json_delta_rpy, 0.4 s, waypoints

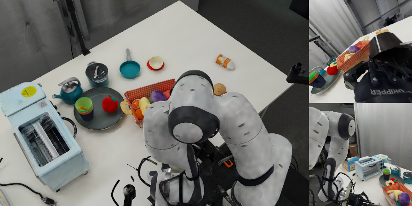R 360 15 103, 66 -74 -14, -70 -53 -48, 6. Camera -29 460 1233, 43 -37 -83, -66 -75 0

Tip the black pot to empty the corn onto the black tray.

{"arm": {"position": {"x": -0.3, "y": -1.6, "z": 0.1}, "rotation": {"roll": 0.1, "pitch": 0.5, "yaw": -0.7}, "grip": 0.00}}
